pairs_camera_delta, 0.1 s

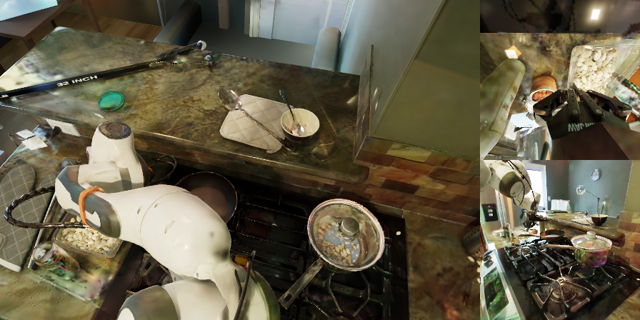R -406 144 902, -40 61 68, -24 65 -72, 3. Camera 896, 1 -60 -80

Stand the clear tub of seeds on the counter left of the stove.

position x=-6 y=+9 z=+21 rotation rx=+0.9 ry=-1.2 rz=+0.4 grip=-3
